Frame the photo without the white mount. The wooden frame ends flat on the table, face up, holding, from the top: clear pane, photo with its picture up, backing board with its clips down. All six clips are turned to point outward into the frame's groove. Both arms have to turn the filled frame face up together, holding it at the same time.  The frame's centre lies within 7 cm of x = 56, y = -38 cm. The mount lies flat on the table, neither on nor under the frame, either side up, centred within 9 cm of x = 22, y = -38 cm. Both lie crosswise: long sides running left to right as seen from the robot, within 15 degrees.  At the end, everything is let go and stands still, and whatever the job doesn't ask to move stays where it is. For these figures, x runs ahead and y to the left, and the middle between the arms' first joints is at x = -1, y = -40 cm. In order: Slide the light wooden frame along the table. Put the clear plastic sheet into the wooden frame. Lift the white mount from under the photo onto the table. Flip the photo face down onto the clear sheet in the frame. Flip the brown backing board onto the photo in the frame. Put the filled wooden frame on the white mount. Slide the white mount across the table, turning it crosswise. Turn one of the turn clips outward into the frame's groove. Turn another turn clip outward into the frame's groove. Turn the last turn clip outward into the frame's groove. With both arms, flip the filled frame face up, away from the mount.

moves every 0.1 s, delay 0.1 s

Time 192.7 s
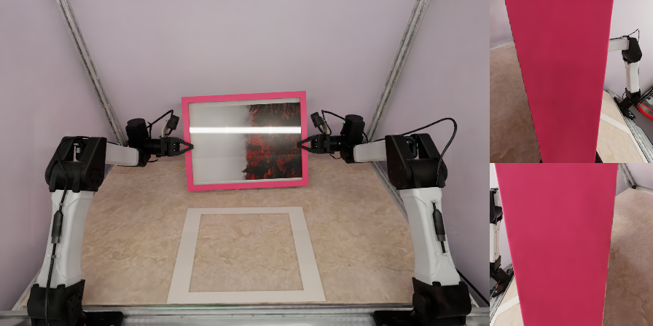C540 R544622422400501499499562578020 L451624420600500500500438422020

R506540528456503498490 L505532530457499502490
R506542528456503498490 L505535530456499502490
R506538527458503498490 L505530530459499502490
R506532526460503498490 L505525528461498502490
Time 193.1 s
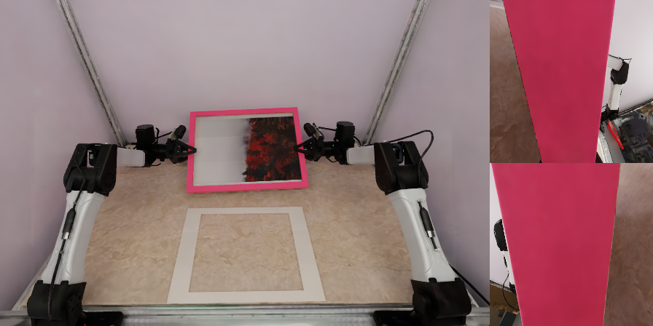C540 R544634430400502498501590544020 L450636428600501499501410456020

R506524523465503498490 L505516525466498502490
R507516521469504497490 L505509523470497503490
R507509517476504497490 L505501519477498503490
R507505514481504497490 L505497516482497503490
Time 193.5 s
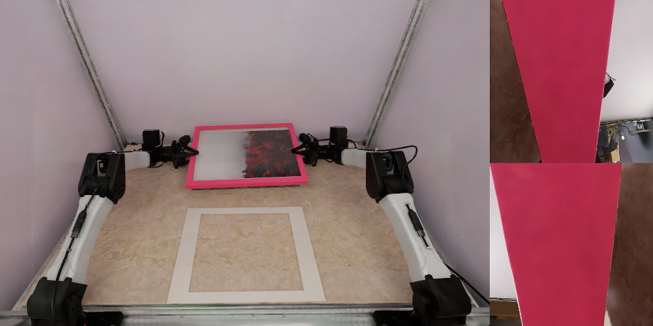C540 R543642436400503497503599510020 L450643434600502499501400491020

R506504510488504496514 L506496511489497504514
R506506507493505496510 L506497508494496505510
R506510505498506493519 L506501507499495507519
R506511503501507492509 L507501502503497507508
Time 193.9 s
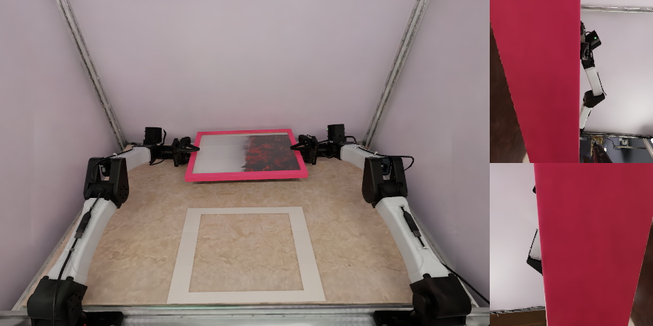C540 R543642439400505498505600494032 L450644438600506503506400508032

R506511505504507489520 L508501501506498509519
R507512506505508487514 L509501500508497510513
R507511509507509486517 L509503501508497511517
R507515509506509486508 L509506501508497511509
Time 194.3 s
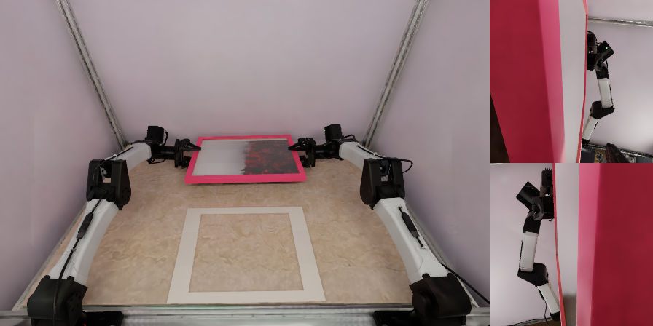C540 R542646439401516504515598490055 L451651439598518509517402514055

R508517509505509486505 L508497504509497511505
R508512509506508486500 L508500505507497511500
R508507509506507487500 L507502505506497510500
R508508507504507488500 L507502504505497509500
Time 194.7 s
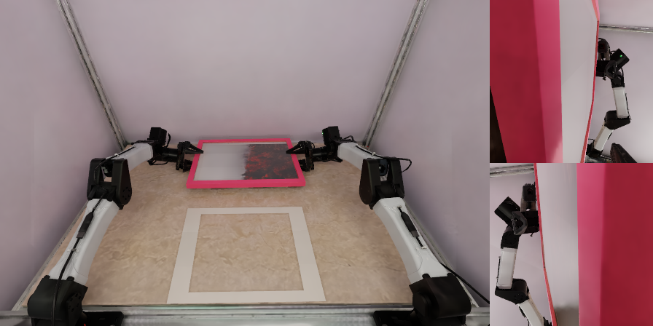C540 R541652440404525509524597490060 L451653440596526513525404512060

R508508505503506490500 L507502503505498508500
R508507504502505491500 L507502502504499506500
R511505504501505492500 L504501501504498506500
R513505504501506491500 L502500501503497507500
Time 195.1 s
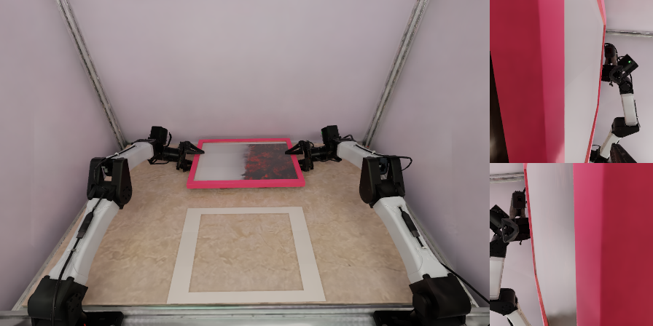C540 R541653441405530512529595491060 L452654440594531516529405512060

R517505505500509489500 L498500502503495509500
R521505506500512487500 L494500504502493511500
R527506507499514485500 L489501505501490512500
R531506509498516484500 L485501506499488513500
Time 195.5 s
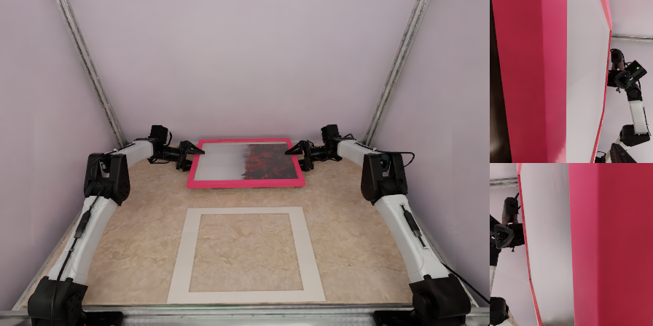C540 R541653441408535516534593489060 L452654440591537519535407513060

R536506511498517483500 L482501507499487514500
R538506512497518483500 L479501509498486514500
R540506512497519482500 L477501510498486514500
R541506511496519482500 L474501510497485514500
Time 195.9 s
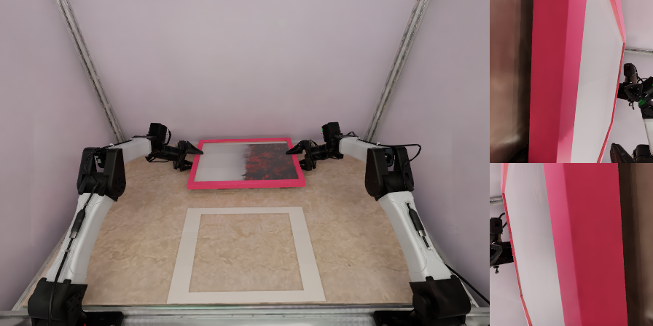C540 R544653442414545523542589483060 L449654440584547526543412520059

R545506510495520482500 L471501510496484515500
R547506509494521481500 L468501509495482516500
R551498506497519483500 L464492507499483515500
R555489504501517484500 L462484505502486513500
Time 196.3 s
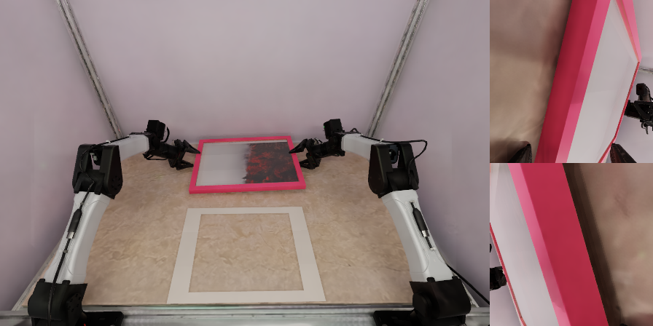C540 R549654444425558533551581471060 L443655442573559535550419531059

R559478493504516486505 L460472495506487512505
R561466485508516486505 L459462488509488511505
R559457472510517487507 L462452472511488510507
R556449466513516486500 L466443467515488510500
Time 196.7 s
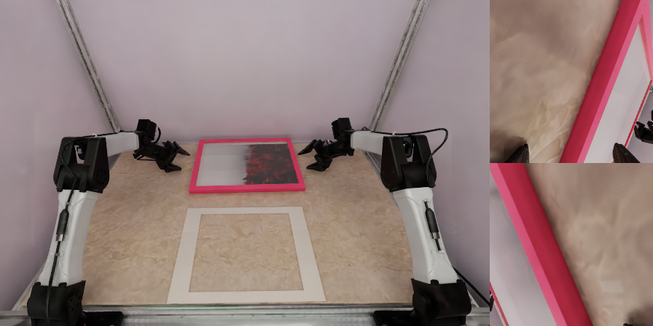C540 R560651436436567539555574462065 L431653434560569540555428542065

R551451458514516487505 L471441462516488509505
R549458453512516487500 L474443461517489509500
R545471454510515488500 L478451464515490507500
R541479458508514489500 L481461466513492506500
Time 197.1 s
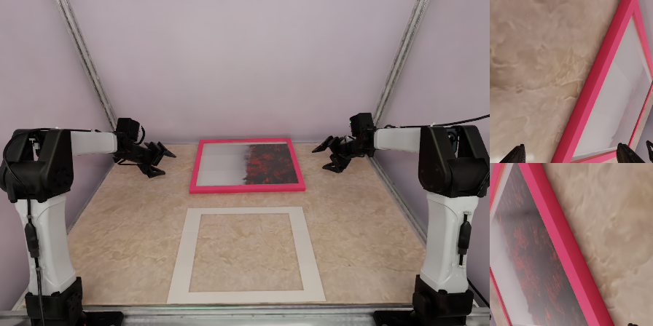C540 R568638421445568549556573461069 L424642418550572549557431544069

R534487469507511491500 L487470477511494504500
R529493475505508492500 L492476484510497503500
R525498488504506494500 L496481496509499502500
R523502495503505494500 L498485504508500501500
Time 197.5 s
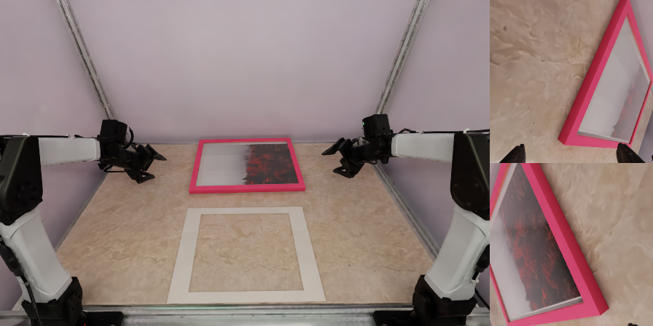C540 R571632410452568555557572461069 L420636406543572554557431545069

R522504500503505495500 L499486509508500501500
R522505500503505495500 L499486510508501501500
R521505500503504495500 L499486509508501501500
R521504500503504495500 L500487509507501500500
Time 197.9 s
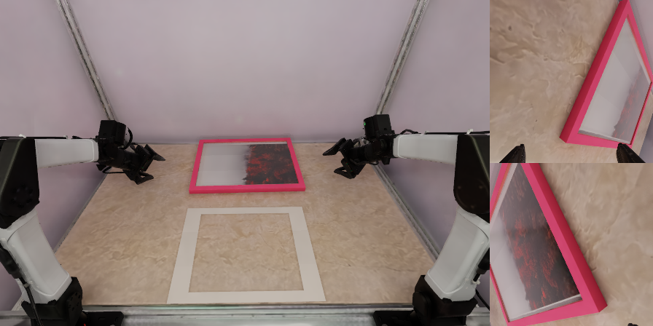C540 R572632409452568556557572460069 L420636406542572556557431545069

R518501500503503495500 L500487508507501500500
R511498501503501496500 L500489506505501500500
R504496501503500497500 L500491504504501500500
L500495502
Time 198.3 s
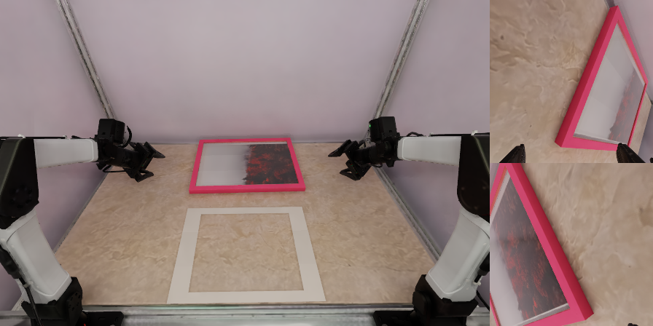C540 R577632409457569559558571460069 L420633408542569559557429542069

L501498501
R498503499
R498502499
R498502499
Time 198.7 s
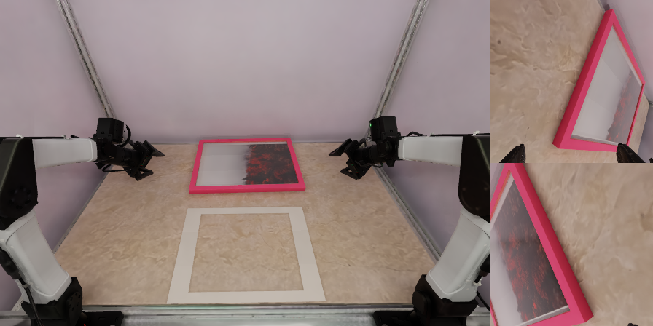C540 R578632410458568560559571460069 L419633408542568560557429541069

R499502499
hold
hold
hold
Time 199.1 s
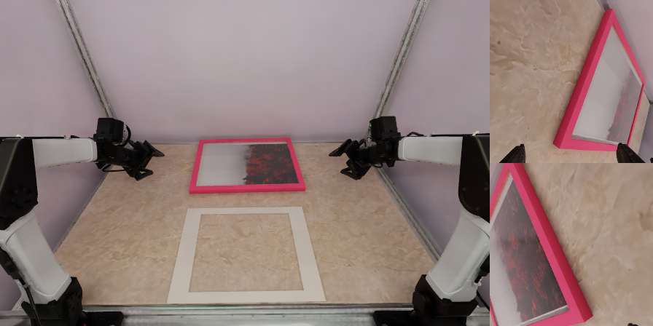C540 R578632409458569559559570460069 L419633408542568560558429540069

hold
hold
hold
hold
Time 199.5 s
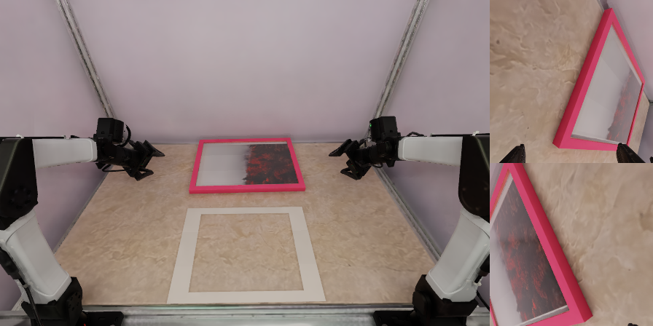C540 R578632409458569559559570460069 L420632408543568560558429540069

hold
hold
hold
hold
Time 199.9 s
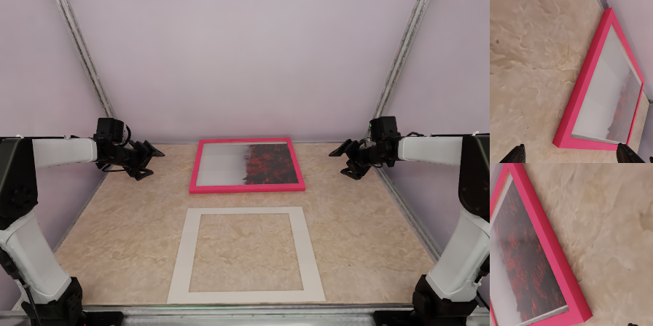C540 R578632409458569559559570460069 L420632408543568560558429540069

hold
hold
hold
hold
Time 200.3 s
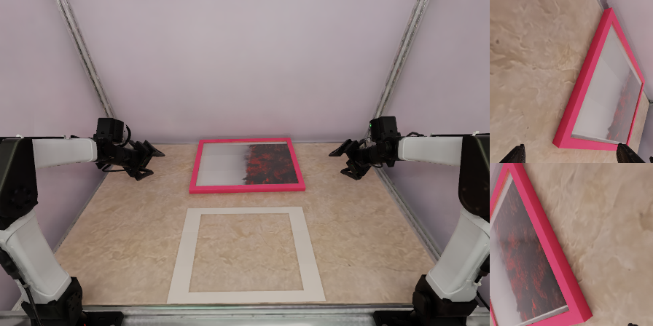C540 R578632409458569559559570460069 L420632408543568560558429540069

done
